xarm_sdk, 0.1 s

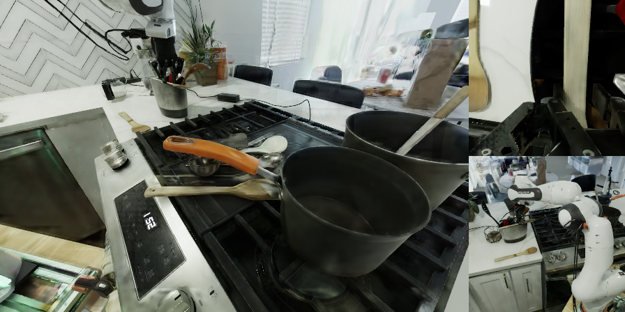R 663 -177 142, 9 16 -98, 87 -50 0, 37. Camera -50 -633 311, 80 22 -55, 24 -97 -3
arm.set_servo_cartesian([663.3, -177.0, 141.6, -179.7, -10.7, 60.2])
arm.set_gripper_position(355)

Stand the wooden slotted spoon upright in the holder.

arm.set_servo_cartesian([660.4, -177.0, 141.6, -179.9, -10.2, 60.2])
arm.set_gripper_position(316)
